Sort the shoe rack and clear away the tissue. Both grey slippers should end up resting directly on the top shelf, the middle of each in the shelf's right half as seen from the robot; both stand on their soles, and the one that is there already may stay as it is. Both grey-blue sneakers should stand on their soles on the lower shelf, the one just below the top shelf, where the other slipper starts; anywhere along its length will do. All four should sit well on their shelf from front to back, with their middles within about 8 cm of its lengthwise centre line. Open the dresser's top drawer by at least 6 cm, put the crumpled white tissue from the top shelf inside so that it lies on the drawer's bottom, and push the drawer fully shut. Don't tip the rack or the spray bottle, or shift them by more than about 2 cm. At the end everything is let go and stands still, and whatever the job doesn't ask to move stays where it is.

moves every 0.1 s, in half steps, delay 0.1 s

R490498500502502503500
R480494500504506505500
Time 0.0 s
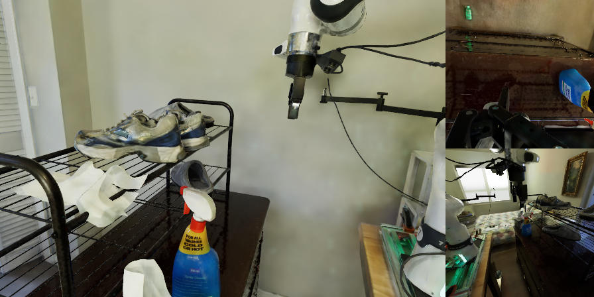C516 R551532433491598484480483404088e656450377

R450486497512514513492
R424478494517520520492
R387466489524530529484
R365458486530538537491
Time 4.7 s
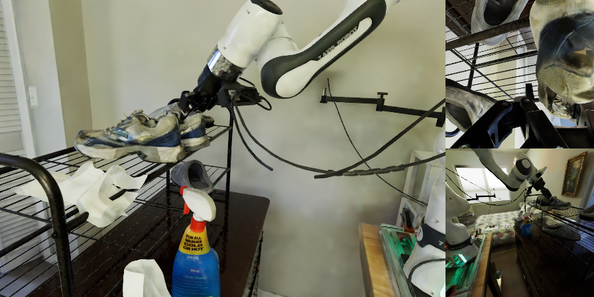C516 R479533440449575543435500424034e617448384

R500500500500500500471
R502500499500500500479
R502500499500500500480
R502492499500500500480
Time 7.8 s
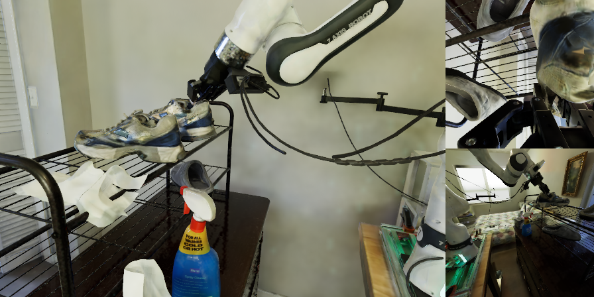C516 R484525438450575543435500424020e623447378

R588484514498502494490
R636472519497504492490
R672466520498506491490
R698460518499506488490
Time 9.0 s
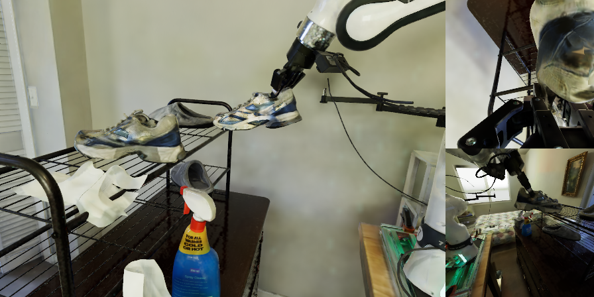C516 R543519452464584540431504428020e663456358

R557604560496498491490
R541626579498496491490
R530644595500496490490
R511642602502498493490
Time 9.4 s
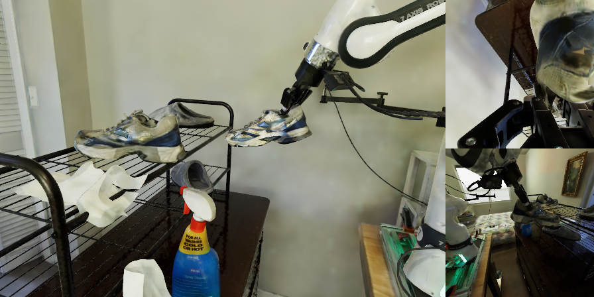C516 R552533459466587535432503426020e662455361

R495634604504498495490
R466614605507500500490
R446598608508502504490
R416580612513504510490
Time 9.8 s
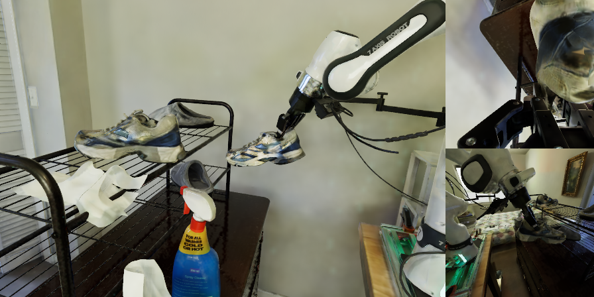C516 R551552472466587535433504426020e647448375

R394566619514506515490
R374560619514508519490
R364560619516508521490
R365556613514504519490
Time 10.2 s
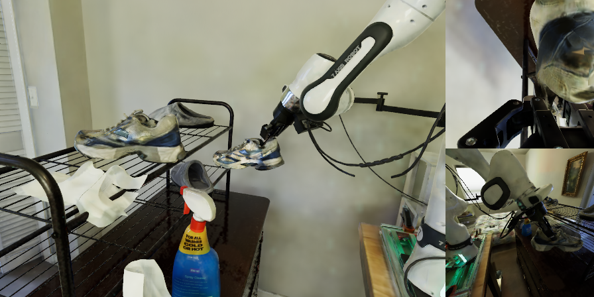C516 R539561486461582542430503429020e627448392

R368554608513502518490
R377546599508498517490
R382538590505494514490
R401528571501494512490
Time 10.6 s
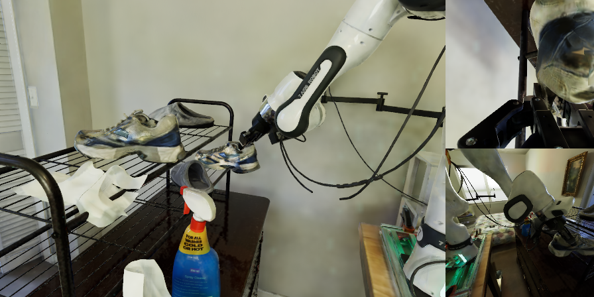C516 R524568498456577547430503429020e610454406

R417522556500494510490
R434520539502496509490
R447522527500498507490
R455522516500500507490
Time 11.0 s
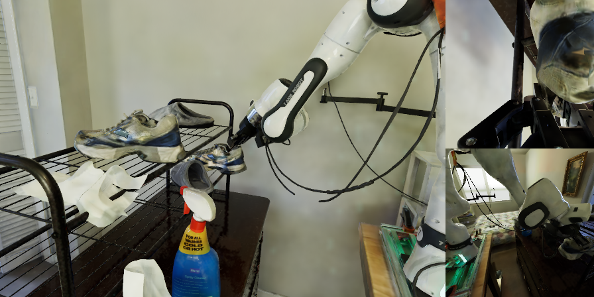C516 R513574508453575546433503426020e603461418

R459520508499500506490
R466512505499500506490
R474506502
R479506498
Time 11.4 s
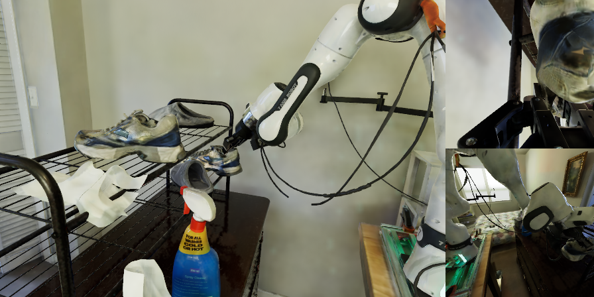C516 R509576510452575546433502426020e601464420

R482506496
R484506495
R484506495
R485506496
R488506497
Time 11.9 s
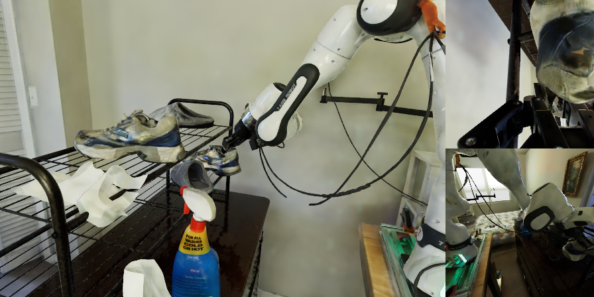C516 R508576510451574546433502426020e600464421

R492506496
R494506495
R494506495
R496506495
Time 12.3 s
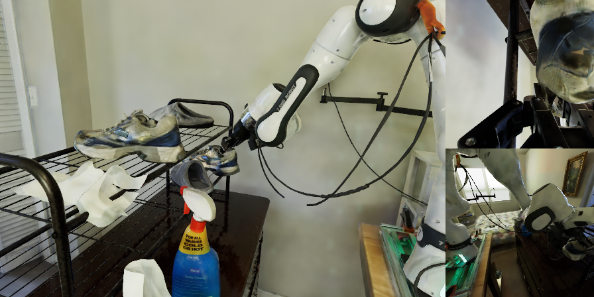C516 R507576510451574546433501426020e600465421

R496506495
R499504496
R499504496
R499504496
R499504496
R499504496
R499504496
R499504496
R499504496
R499504496500500500521
R499504496500500500521
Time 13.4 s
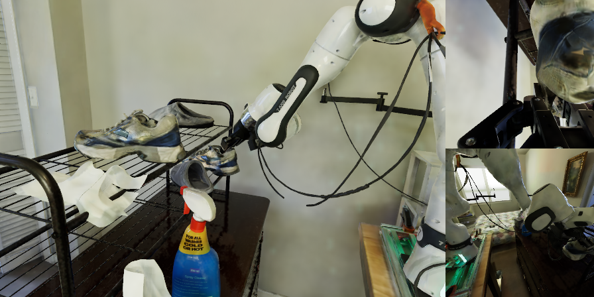C516 R507576510451574546433501426020e600465421

R499504496500500500521
R504502499500500500514
R512498506502502499505
R513496508
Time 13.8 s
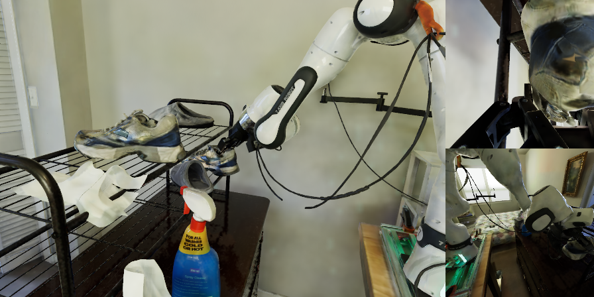C516 R505577509450574545433500426041e599466421

R518488501
R522480489499500498500
R534462472498500497500
R551446457496500495500
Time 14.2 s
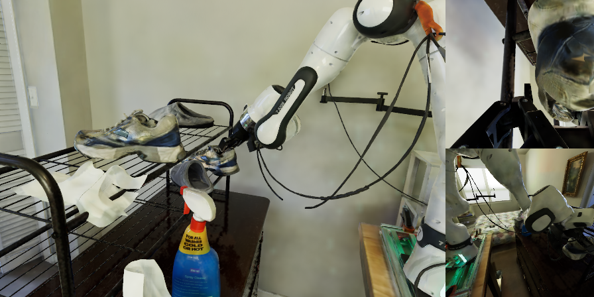C516 R507577510450573546433501426041e599465421

R564434442494502492500
R575430430493502490500
R571434415488504487500
R566442401486504485500
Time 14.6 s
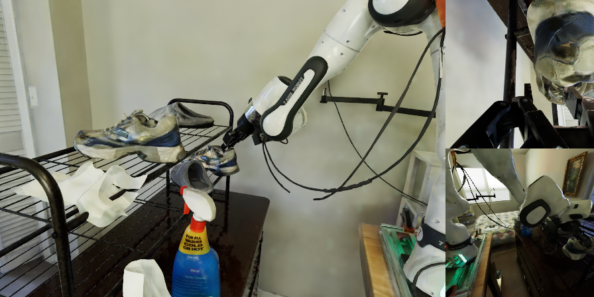C516 R511569505451574546432500427041e605460415

R550458386481508482500
R535472372480510480500
R517486358480514480500
R505494352483516480500
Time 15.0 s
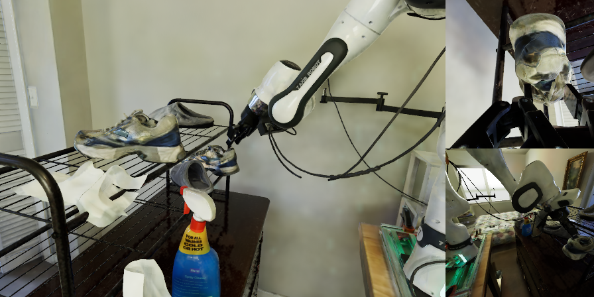C516 R514564492458581541430499429041e612453405

R497500352490520487500
R504500385496516491500
R502502382502520496500
R510500416503516498500
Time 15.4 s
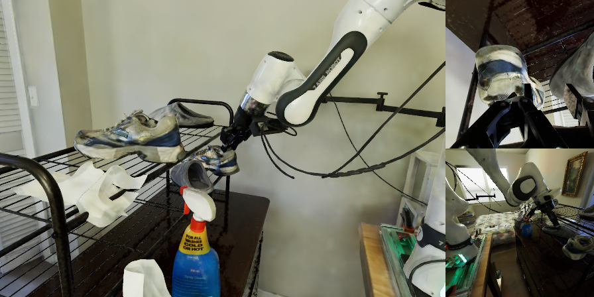C516 R510564472465585539425499434041e615450397

R502500406508518501500
R503498420510516503500
R496498401515518506500
R500496420514516505500
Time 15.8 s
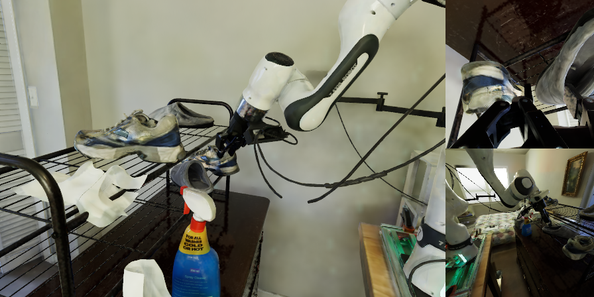C516 R507565459466583543420499439041e615449394

R498494417518518507500
R495492416520518510500
R499492431519516508500
R504492445518512507500
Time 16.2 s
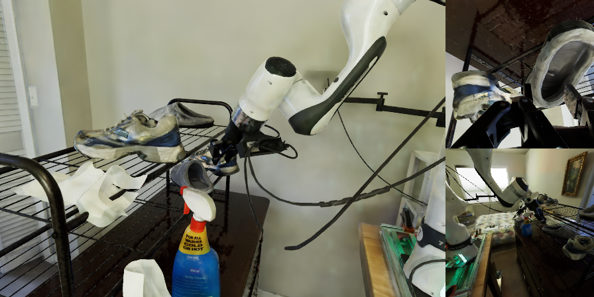C516 R503566445465579551416499445041e615449391

R511490472512508503500
R518488491508506501500
R521488502507504500500
R522490506506504498500
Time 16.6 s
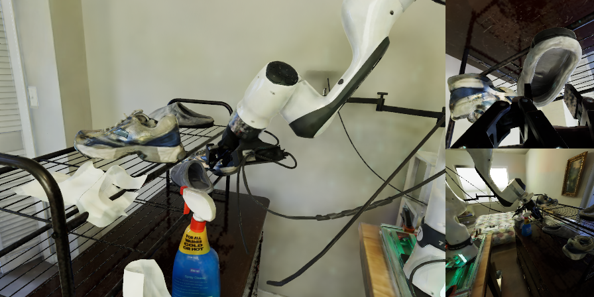C516 R501566440465576555415498448041e615449389

R521490504506504498500
R522490503506502498500
R518492501506502498500
R514494499
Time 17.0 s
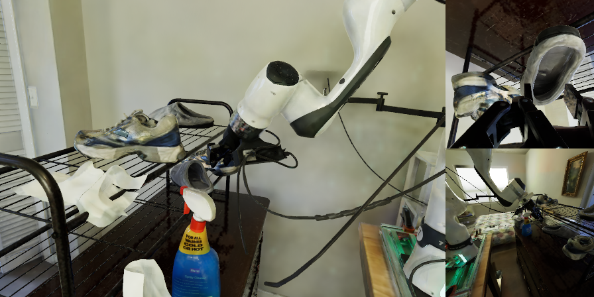C516 R503566440466575556414499449041e615449388

R509496498
hold
hold
R497502502
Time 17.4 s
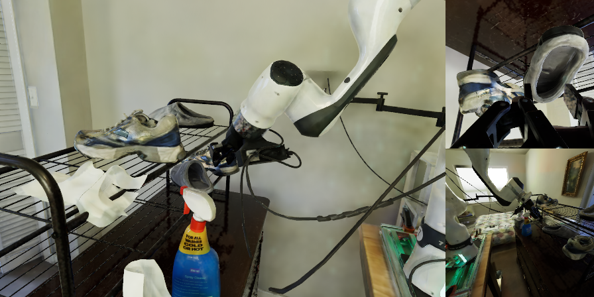C516 R505564440466574558414500450041e617448387

R497504502
R497504502
R496504501
R496504501
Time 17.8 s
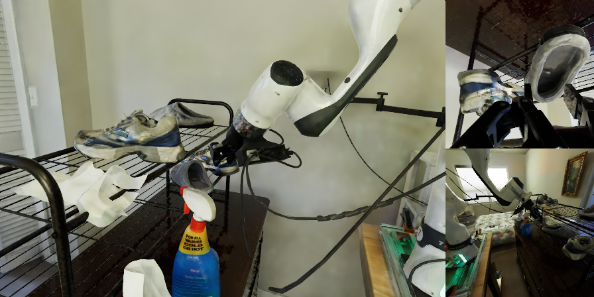C516 R505565440466574558414500450041e617448387

R494504499
R494504499
R494504499
R492510506
R488516511
R479534528
R470548540
R463562550
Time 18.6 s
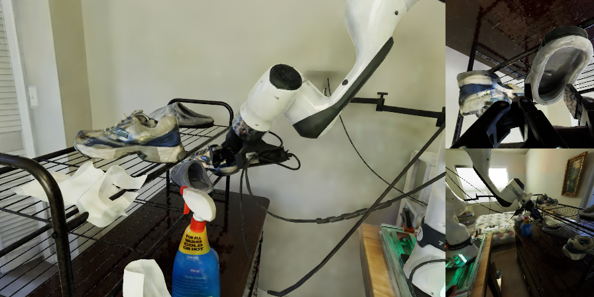C516 R504567442466574559414501450041e615449389

R457572557
R457572552
R457568549497498502505
R460556540
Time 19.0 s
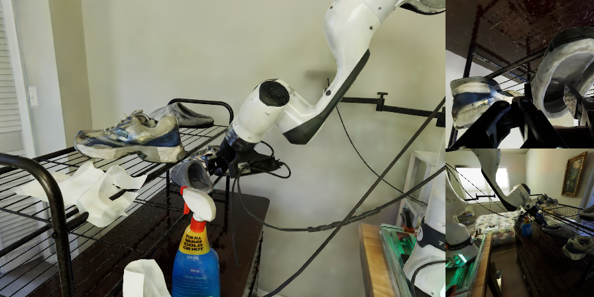C516 R501576449467574559413501450042e606452396

R465546533
R470536527
R472532523
R476526521
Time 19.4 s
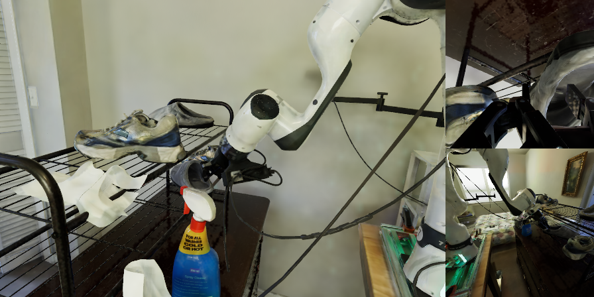C516 R497583454467573559413501450046e600456402

R479524518
R484516512
R488510507
R490506503
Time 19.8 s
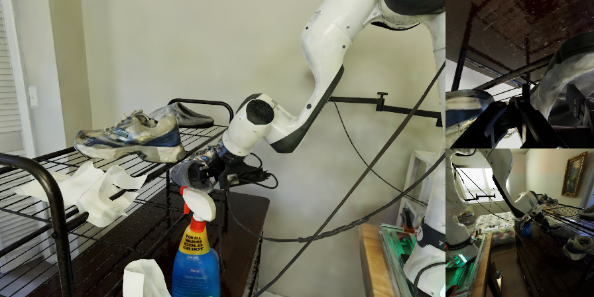C516 R495586457466573559413501450046e597459405

R493502500
R493500500497498500460
R496500501497498500460
R497500500499498498460
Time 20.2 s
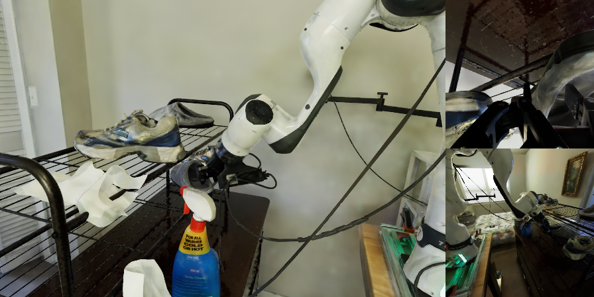C516 R494586457466574558414500450039e596459405

R499502498500498497466
R499502498500498497475
R499502496500498497479
R499492496500500497479
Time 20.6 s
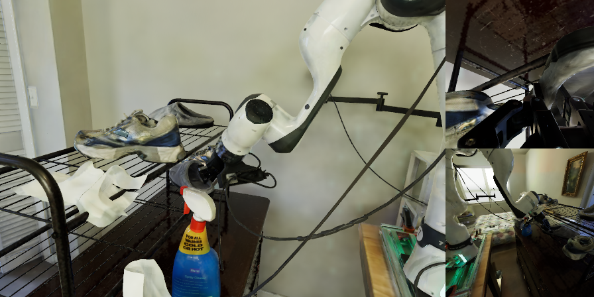C516 R494586458465574558414499449021e596459405

R501482494502500499479
R514476485
R527468473
R539464469
